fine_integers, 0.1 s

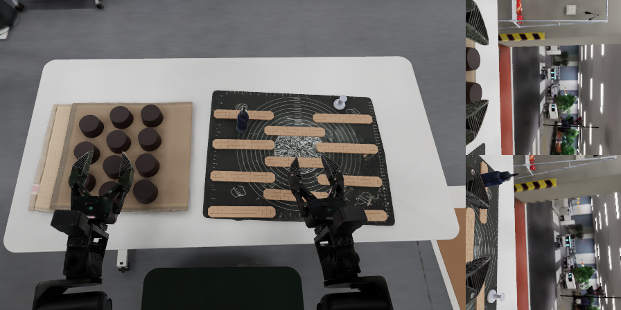R 432 -205 146, 99 10 -13, 9 -99 -7, 61. L 444 267 161, 100 -4 -5, -4 -100 -1, 69. Camera 152 -1 854, 38 -3 -93, -2 -100 2
43245,-20519,14618,-22814,-371,-19917,6064,44417,26723,16070,22594,-586,21528,6878

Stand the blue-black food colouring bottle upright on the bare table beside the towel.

43096,-20246,14354,-23532,-689,-19053,5594,45421,23241,16414,23206,-1369,20475,6631
